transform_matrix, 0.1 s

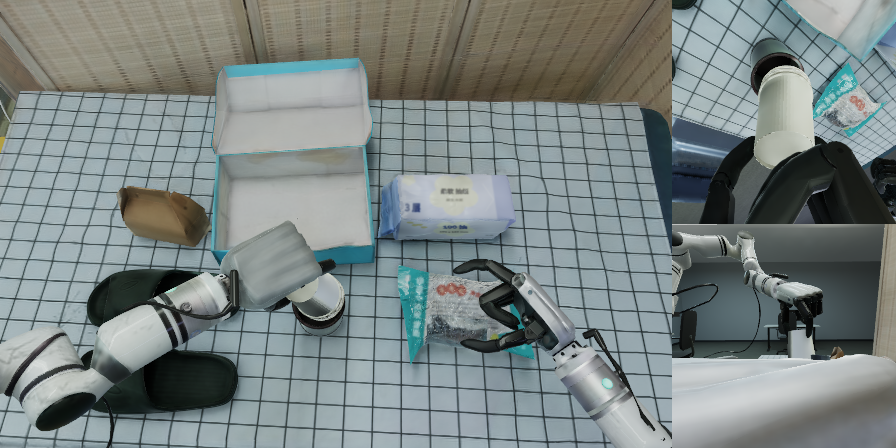R 363 -199 223, 1 97 23, 100 -1 -1, 89, tips -25 76 134, -36 150 141, -31 78 85, -43 79 67, -60 77 59. L 400 20 224, -15 -34 -93, 56 -80 20, 50, tips 12 88 126, 30 129 147, 30 81 88, 41 81 70, 55 84 57. Camera 221 -28 870, 38 0 -92, -2 -100 -1
right matrix: 0.005 1.000 0.008 0.363 -0.227 -0.007 0.974 -0.199 0.974 -0.007 0.227 0.223; gripper: 0.089; thumb: -0.025 0.076 0.134; index: -0.036 0.150 0.141; middle: -0.031 0.078 0.085; ring: -0.043 0.079 0.067; little: -0.060 0.077 0.059
left matrix: 0.817 0.558 -0.146 0.400 0.489 -0.805 -0.337 0.020 -0.305 0.204 -0.930 0.224; gripper: 0.050; thumb: 0.012 0.088 0.126; index: 0.030 0.129 0.147; middle: 0.030 0.081 0.088; ring: 0.041 0.081 0.070; little: 0.055 0.084 0.057

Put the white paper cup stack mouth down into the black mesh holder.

right matrix: 0.005 1.000 0.010 0.363 -0.228 -0.009 0.974 -0.200 0.974 -0.007 0.228 0.223; gripper: 0.096; thumb: -0.025 0.077 0.134
left matrix: 0.811 0.563 -0.162 0.398 0.497 -0.808 -0.316 0.022 -0.309 0.176 -0.935 0.208; gripper: 0.044
